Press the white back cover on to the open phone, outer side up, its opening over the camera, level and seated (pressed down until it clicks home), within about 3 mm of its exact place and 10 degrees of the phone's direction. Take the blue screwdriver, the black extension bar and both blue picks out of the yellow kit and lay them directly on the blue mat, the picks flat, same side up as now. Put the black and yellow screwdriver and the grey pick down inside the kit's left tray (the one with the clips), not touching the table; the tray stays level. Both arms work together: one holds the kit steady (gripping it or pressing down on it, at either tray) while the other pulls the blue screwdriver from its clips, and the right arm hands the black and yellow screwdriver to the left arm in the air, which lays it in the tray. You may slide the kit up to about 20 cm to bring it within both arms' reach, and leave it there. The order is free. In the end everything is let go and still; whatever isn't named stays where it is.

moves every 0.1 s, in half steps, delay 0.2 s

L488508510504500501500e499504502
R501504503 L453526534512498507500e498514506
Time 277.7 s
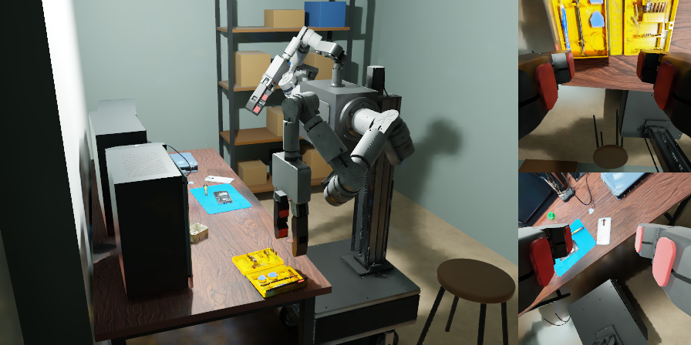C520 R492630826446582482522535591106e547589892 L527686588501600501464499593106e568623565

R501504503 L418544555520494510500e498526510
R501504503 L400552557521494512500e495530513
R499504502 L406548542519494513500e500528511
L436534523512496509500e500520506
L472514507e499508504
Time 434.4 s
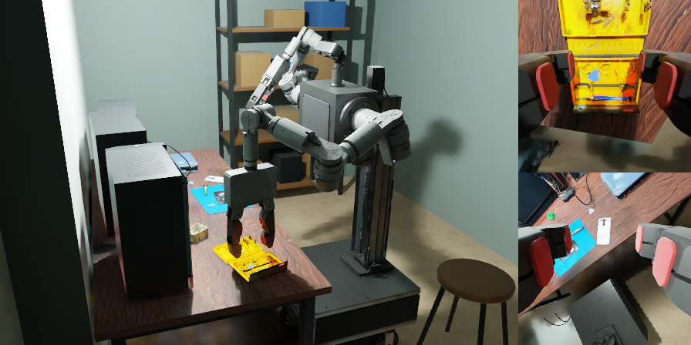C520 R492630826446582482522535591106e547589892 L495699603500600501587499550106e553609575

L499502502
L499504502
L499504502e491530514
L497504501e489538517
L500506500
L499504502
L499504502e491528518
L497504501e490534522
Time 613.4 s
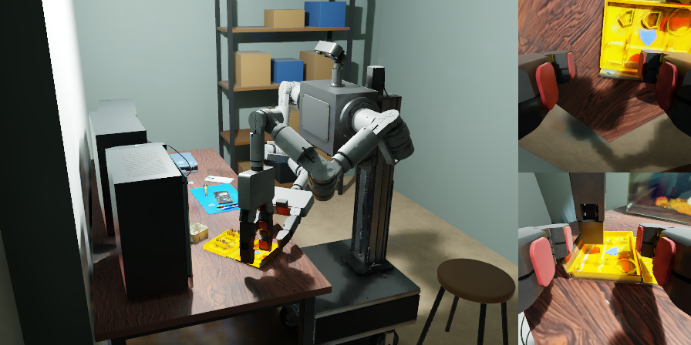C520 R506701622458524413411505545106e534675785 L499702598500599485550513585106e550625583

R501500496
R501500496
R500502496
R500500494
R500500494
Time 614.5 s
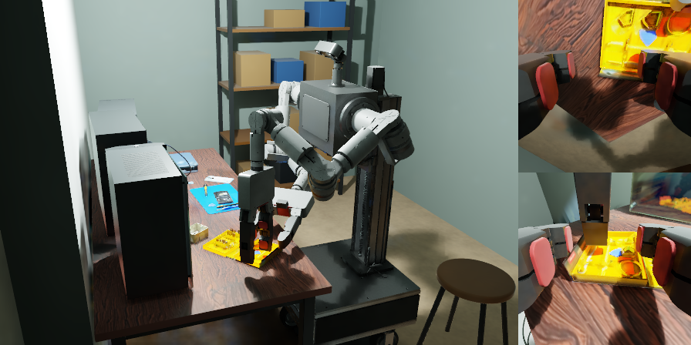C520 R506701620459524412410506544106e534674783 L499702598500599485550513585106e550625583

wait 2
R500502500
R500504500
R500504500
R499504502
R499504502
R498506499
R500504500
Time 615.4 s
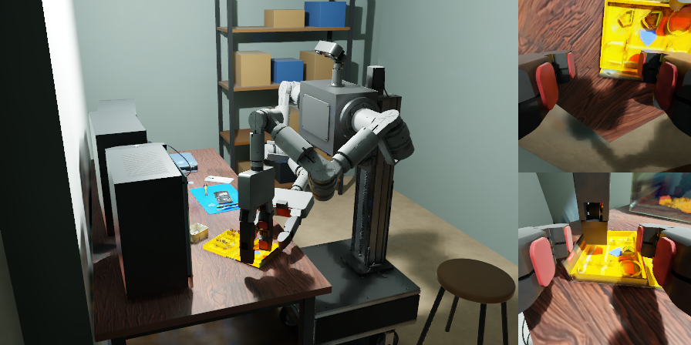C520 R506701620459524412410506544106e534674783 L499702598500599485550513585106e550625583

R500504500
R500506500
R500504500
R500504500
R500504500
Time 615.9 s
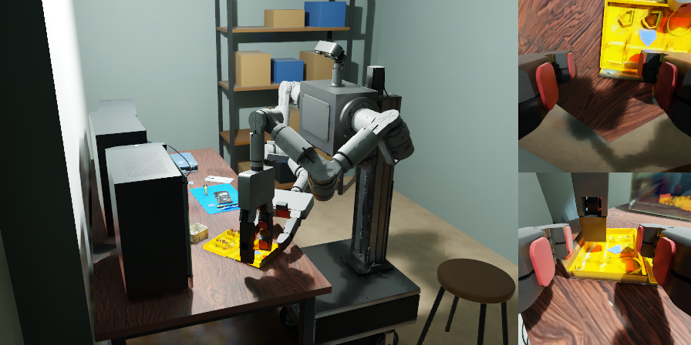C520 R506703620458525412410506544106e534674783 L499702598500599485550513585106e550625583

R500504500e508504507
R500504500e508504507
R500504500
R500504500
R500506500
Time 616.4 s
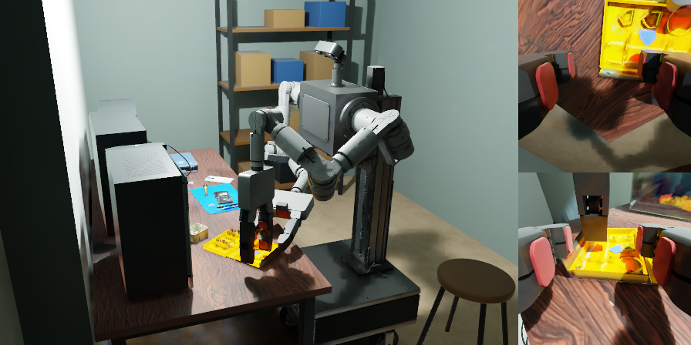C520 R506703620459524412410505544106e535675784 L499702598500599485550513585106e550625583

R500504500
R500504500
R500500500
hold
hold
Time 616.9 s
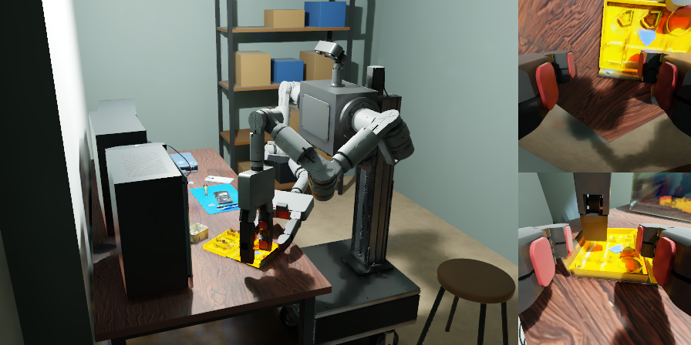C520 R506703619459524412410504544106e535675784 L499702598500599485550513585106e550625583

hold
R500504500
R500506500
R500506500
R500506500
hold
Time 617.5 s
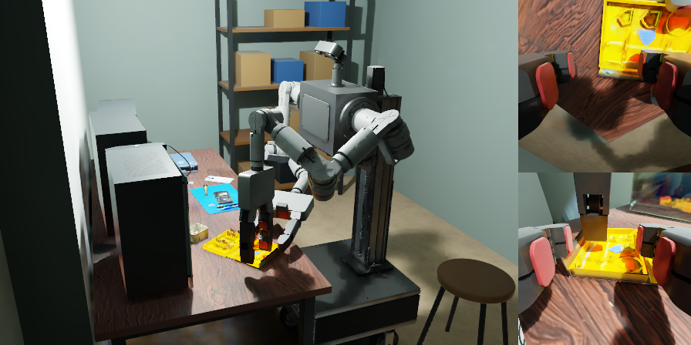C520 R506703619458523412410504544106e535675783 L499702598500599485550513585106e550625583

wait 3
L500502500
L500504500500498500500
L500504500
L500504500500498500500
L500506500
L500504500500498500500
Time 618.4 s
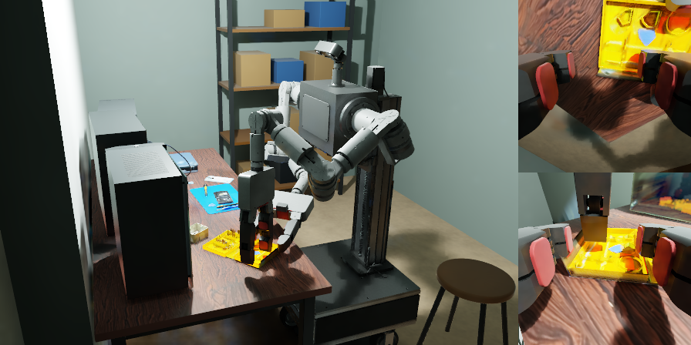C520 R506703619458523412410503543106e535674783 L500702598500599485550513585106e550625583

L500504500
L500504500
L498504499
L501506498
L500506500
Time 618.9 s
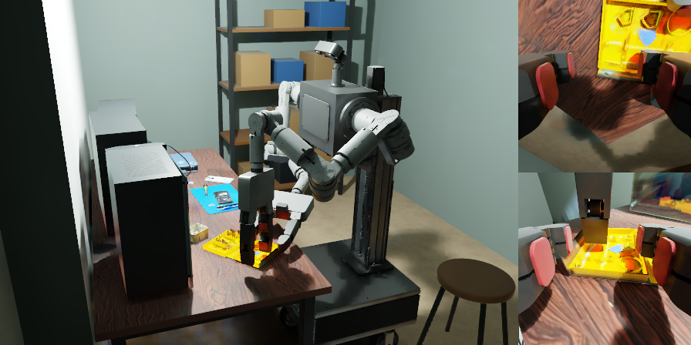C520 R506703619458523412410503543106e535674783 L499703598500599485549513586106e550626583

L500506500
L500504500
L500506500e500512506
L500504500e500512506
L500504500
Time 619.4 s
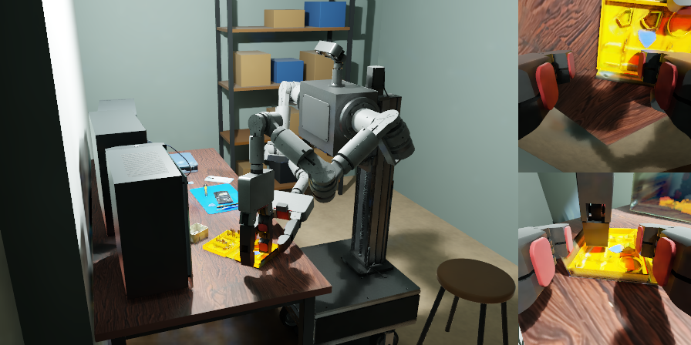C520 R506703619458523412410503543106e535674783 L499705598500599485549513586106e550627583

L500504500
hold
L500504500
L500504500
L500504500
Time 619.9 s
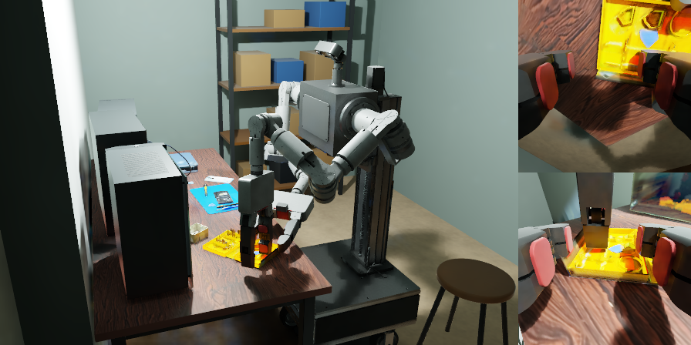C520 R506703619458523412410503543106e535674783 L499706598500599485549513586106e550628584

hold
L500502500
L500504500
L500504500
L500504500
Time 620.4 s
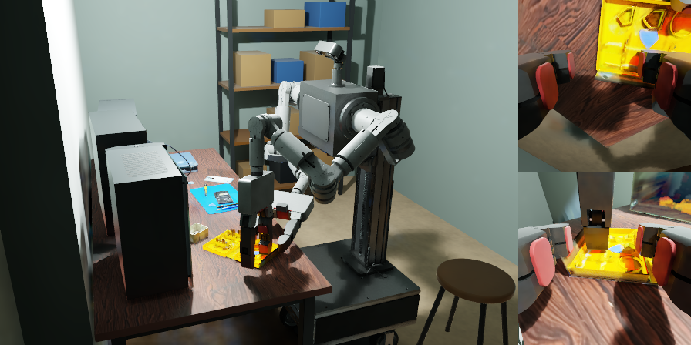C520 R506703619458523412410503543106e535674783 L499706598500599485549513586106e551629584

L500500500
L500500500
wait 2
L499502502
L497502501
L495500502
L495500502
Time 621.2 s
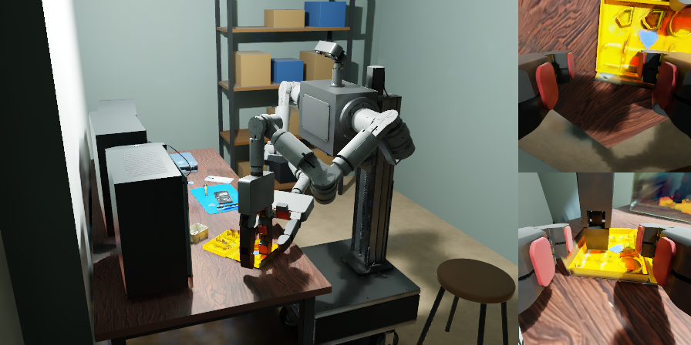C520 R506703619458523412410503543106e535674783 L499706598500599485550513586106e551629584

hold
L497500501
L495500502
L495502502
L495502502
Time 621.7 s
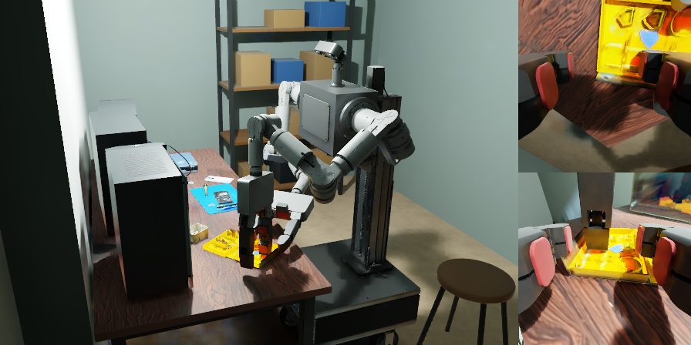C520 R506703619458523412410503543106e535674783 L499706598500599485550513586106e550629584

L495500502
L495500502
hold
hold
hold
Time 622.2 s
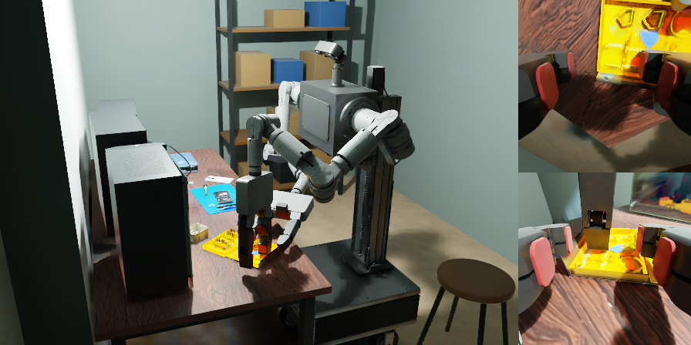C520 R506703619458523412410503544106e535674783 L498706598501599485551513585106e550628585

hold
hold
L499500502
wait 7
L497500501
hold
L497498501
L497498501
L497498503
L497496503
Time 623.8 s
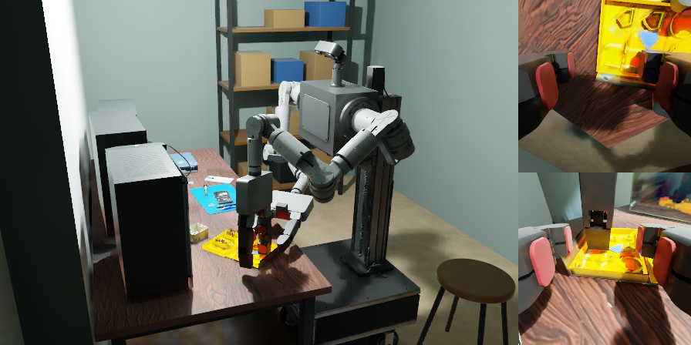C520 R506703619458523412410503544106e535674783 L498706598501599485550513586106e550628585

L497496501
hold
L497498501
L497496501
L497496501
L497496501
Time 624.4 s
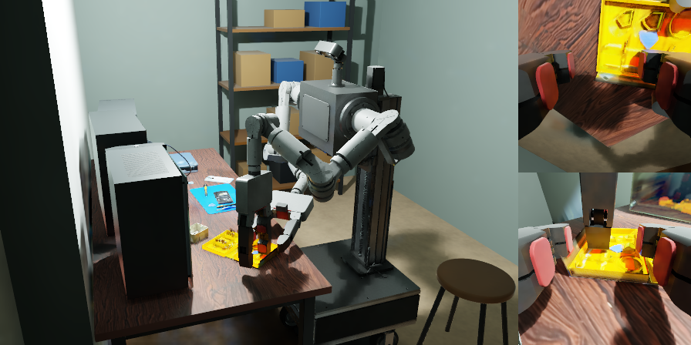C520 R506703619458523412410503544106e535674783 L498706599501599485550513586106e549627585

hold
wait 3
L499498502
L497496501
L497496501
L497496501
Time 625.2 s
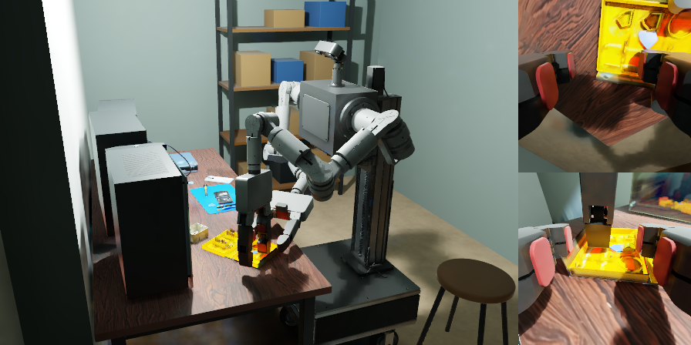C520 R505703619458523412410503544106e535674783 L498705599501599485550513586106e549627585

L497496503
L497496503
L497496501
L497496501
L497496503
